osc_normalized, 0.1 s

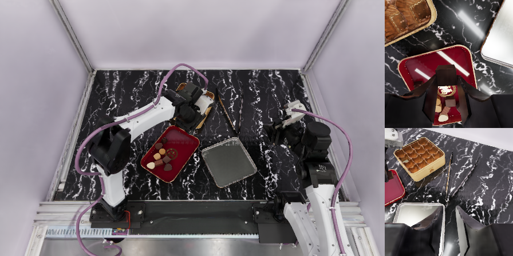R 248 -238 247, 88 41 -25, 43 -90 0, 22. L 313 39 108, 26 -30 -92, -73 -69 2, 27. Camera -186 22 938, 52 0 -86, 1 -100 0

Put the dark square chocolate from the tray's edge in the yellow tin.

[0.000, 0.000, 0.000, 0.000, 0.000, 0.000, 0.50, 0.067, -0.027, -0.006, -0.008, -0.002, 0.064, 0.52]
